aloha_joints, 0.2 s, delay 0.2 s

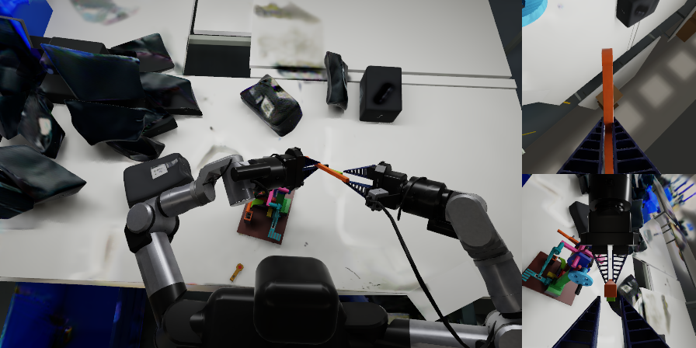R joints -45 -120 21 -108 12 -52 -15, 384 -182 494, 38 81 -46, 76 1 65, 25. L joints -81 48 -41 -105 78 51 -56, 452 -119 414, 40 -79 -47, 77 1 64, 11. Camera 55 48 1298, 38 0 -93, 4 -100 2
[-1.416, 0.840, -0.719, -1.835, 1.363, 0.882, -0.971, 0.11, -0.789, -2.086, 0.362, -1.893, 0.211, -0.914, -0.256, 0.24]

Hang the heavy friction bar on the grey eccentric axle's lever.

[-1.395, 0.876, -0.718, -1.869, 1.334, 0.865, -0.946, 0.00, -0.910, -2.200, 0.547, -1.796, 0.080, -1.064, -0.376, 0.24]
